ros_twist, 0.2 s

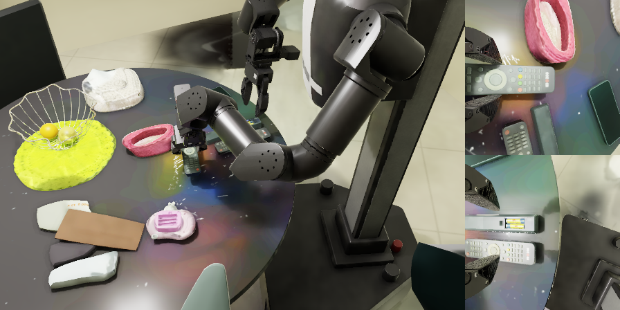R 202 -182 93, 15 13 -98, -38 92 6, 69. L 409 -46 58, 4 -45 -89, -99 -11 1, 47. Camera 355 940 1060, -6 -69 -72, -100 8 0

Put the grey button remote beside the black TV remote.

right_twist: {linear: {x: 0.000, y: 0.000, z: 0.000}, angular: {x: 0.00, y: 0.00, z: 0.00}}
right_gripper: {position: 0.070}
left_twist: {linear: {x: -0.053, y: -0.008, z: 0.022}, angular: {x: -0.02, y: -0.02, z: -0.51}}
left_gripper: {position: 0.004}
